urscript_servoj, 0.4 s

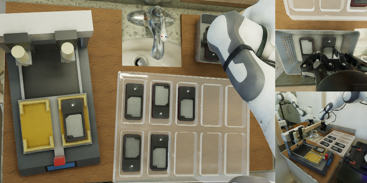R joints -16 52 -1 -83 1 135 -19, 687 -209 25, 0 0 -100, -1 100 0, 55. Camera 435 236 868, 8 -23 -97, 6 -97 23
servoj([-0.2801, 0.9009, -0.0220, -1.4513, 0.0180, 2.3563, -0.3361])
rq_move(96)

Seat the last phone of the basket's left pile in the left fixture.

servoj([-0.2771, 0.8122, -0.0243, -1.4778, 0.0126, 2.2862, -0.3392])
rq_move(213)
